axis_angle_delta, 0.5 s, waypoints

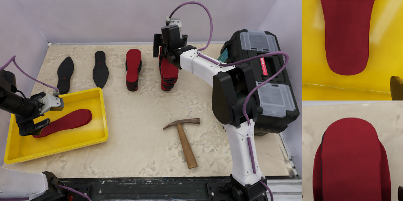R 602 -93 102, 85 0 -52, -2 -100 -2, 90. L 245 424 86, 7 -14 -99, -92 -39 -1, 80. Camera 0 -7 694, 49 -1 -87, -1 -100 0

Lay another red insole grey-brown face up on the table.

right position: -0.3 -0.1 5.0; gripper: 9.0
left position: -0.6 0.9 -4.6; rotation: -0.11 0.16 -0.98 2.0; gripper: 8.0
